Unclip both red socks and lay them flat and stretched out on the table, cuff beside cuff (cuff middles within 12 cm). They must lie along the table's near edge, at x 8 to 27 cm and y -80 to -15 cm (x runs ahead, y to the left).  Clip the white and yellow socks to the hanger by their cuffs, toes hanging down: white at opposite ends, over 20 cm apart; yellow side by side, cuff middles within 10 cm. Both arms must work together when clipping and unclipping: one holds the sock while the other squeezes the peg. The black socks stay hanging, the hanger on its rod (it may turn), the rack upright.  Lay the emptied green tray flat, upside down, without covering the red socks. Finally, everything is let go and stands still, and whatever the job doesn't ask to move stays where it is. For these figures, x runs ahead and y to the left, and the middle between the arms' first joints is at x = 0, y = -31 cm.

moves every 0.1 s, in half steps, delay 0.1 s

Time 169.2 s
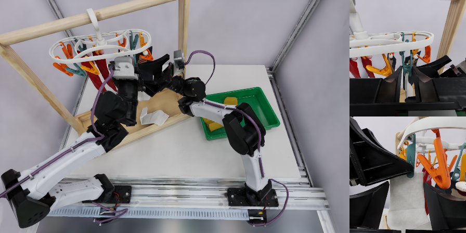C559 R464614367421439499501498600072 L464606368502473596600501499019

hold
hold
hold
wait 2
L497500500500498500514
L497500500500498500507
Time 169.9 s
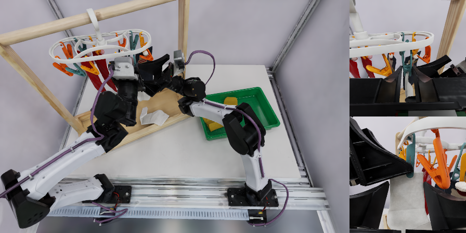C559 R464614367421439499501498600072 L464606368502474596600501498020

L497498500500498500517
L494492500503498497509
L494492500503498497509
L494492500
L496492498
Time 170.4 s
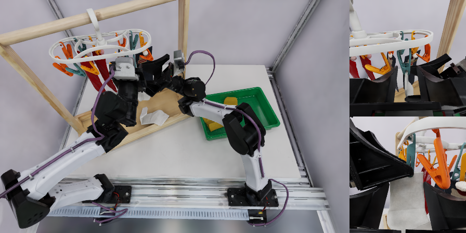C559 R464614367421439500501498600072 L464607368502474597600502498038

L496494498
L495492488
L496492477
L494492471
L491490468
L486490472502494496500
L485490476500494497500
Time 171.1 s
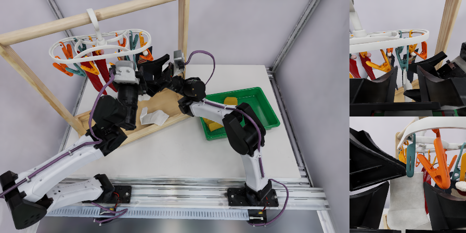C559 R464614367421439500501498600072 L465607365504474596600503496038

L486492478500494497500
L486494478500494497500
L487496479500494497500
L488498486500494497500
L488496492500494497500
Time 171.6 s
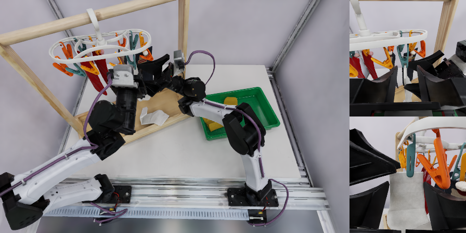C559 R464614367421439500501498600072 L465606361504474596600502496038

L488494495500494497500
L488494495500494497500
L489494496
L489494496
L492494497
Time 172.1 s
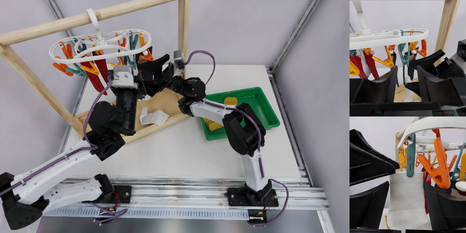C559 R464614367421439500501498600072 L464606361503474597600503498038

L493494495
L496494498
L497496500
hold
hold
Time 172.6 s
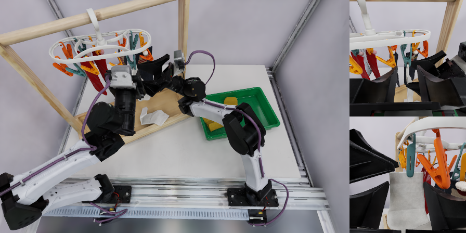C559 R464614367421439500501498600072 L463605360501473596600501499038

hold
R500500500500500500514
R500500500500500500508
R500500500500500500506
hold
hold
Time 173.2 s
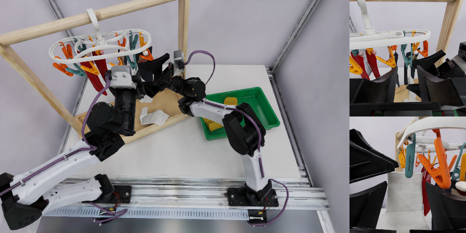C559 R464614367421439500501498600080 L463605360501473596600501499038

hold
hold
R500500500500500500506
R500500500500500500506
R500500500500500500505
